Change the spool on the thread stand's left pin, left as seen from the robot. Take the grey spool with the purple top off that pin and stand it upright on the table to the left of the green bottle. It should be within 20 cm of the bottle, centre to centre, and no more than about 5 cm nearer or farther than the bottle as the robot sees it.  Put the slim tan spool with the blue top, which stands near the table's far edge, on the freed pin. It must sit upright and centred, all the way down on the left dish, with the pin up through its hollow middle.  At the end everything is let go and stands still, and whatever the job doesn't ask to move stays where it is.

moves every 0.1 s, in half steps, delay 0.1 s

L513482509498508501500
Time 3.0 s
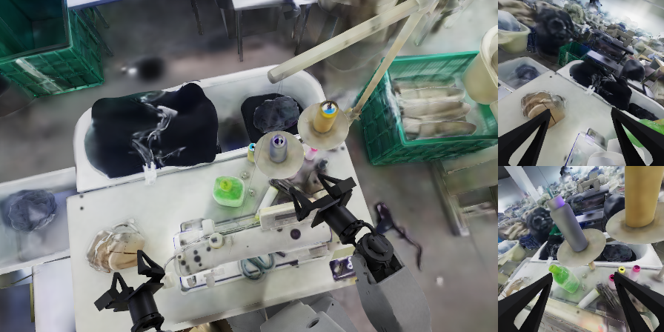C575 R533679293448536577585531543089e595675148 L420697245450535579574469560089e526687127

R495506496 L526470514494518499500
R495506496 L543446527491530501500e418512450
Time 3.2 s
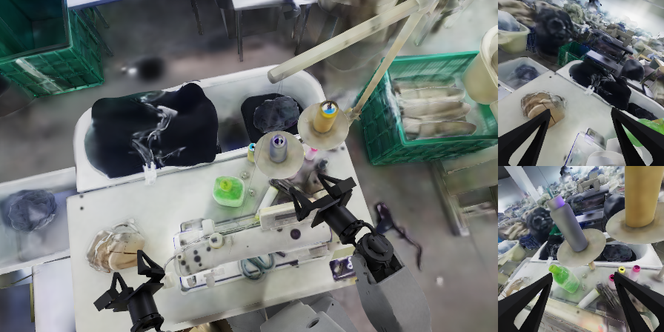C575 R533679293448536577585531543089e595675148 L423694247455536581576469557089e523687126

R498504497 L548432533491534504500e394516450
L559428540489542505500e380516458
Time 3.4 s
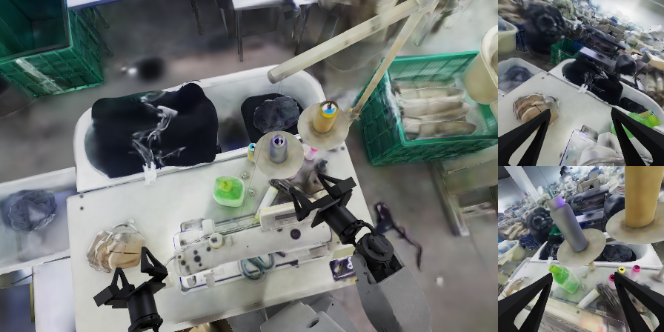C575 R533679293448536577585531543089e595675148 L427688250463538585582470549089e516688122

L563426543488544508500e379516478
L565432546488544508500e382516495
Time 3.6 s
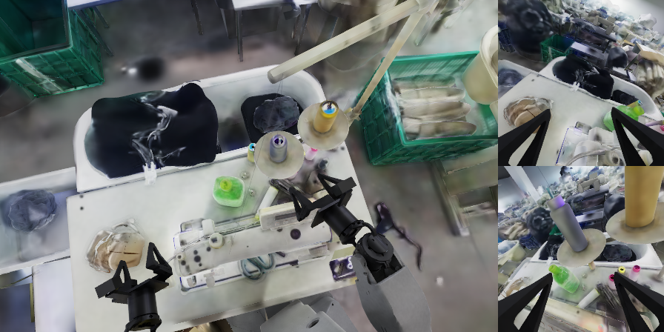C575 R533679293448536577585531543089e595675148 L433681254474541587588474539089e505690120

L565442546490540507500
L557456540493534507500
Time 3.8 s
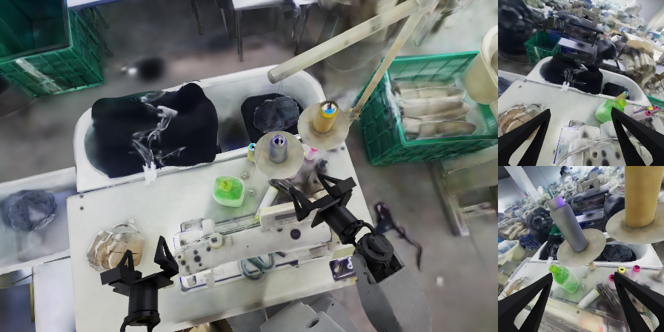C575 R533679293448536577585531543089e595675148 L440675258486544589594477526089e495691121

L555466538494532506500e373498503
L543478530493524504500e357486488
